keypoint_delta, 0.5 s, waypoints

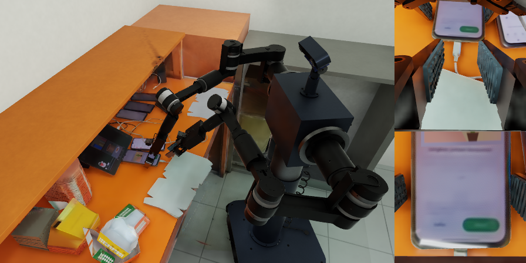R -225 940 877, -43 90 7, 17 0 99, 84. L -121 877 869, -70 71 8, 12 0 99, 31. Base. Camera 945, 0 66 75, 100 0 0

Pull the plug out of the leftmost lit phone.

R500497500506501517500501482 L500500500501500505500500496 B500500500
